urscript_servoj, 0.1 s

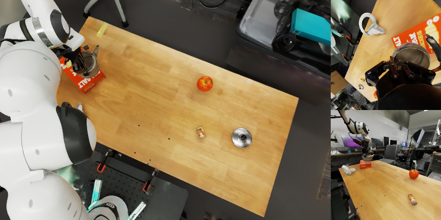R joints 24 35 17 -91 -13 104 94, 486 350 155, -25 -25 -94, 72 60 -35, 7. Camera 294 -115 990, 21 9 -97, 41 -91 0
servoj([0.4116, 0.6100, 0.2918, -1.5851, -0.2279, 1.8151, 1.6428])
rq_move(234)

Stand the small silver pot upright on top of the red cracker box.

servoj([0.5039, 0.7935, 0.2958, -1.2584, -0.1817, 1.6459, 1.7321])
rq_move(254)
